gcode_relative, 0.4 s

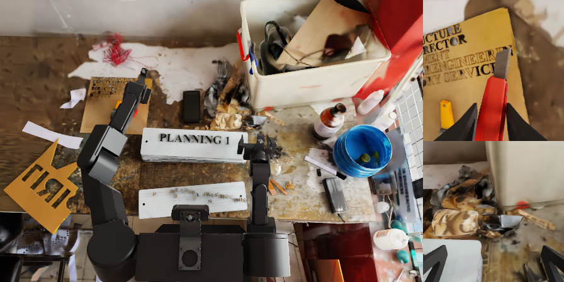R 445 -227 125, 93 1 -38, 0 -100 -2, 99. L 663 270 69, 39 15 -91, -22 -94 -25, 31. Camera -7 -44 1234, 37 -1 -93, 1 -100 1

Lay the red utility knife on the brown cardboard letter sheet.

T2 G91 G1 X-0.7 Y8.8 Z-28.6 A0.0 B0.3 C1.2 S0.2
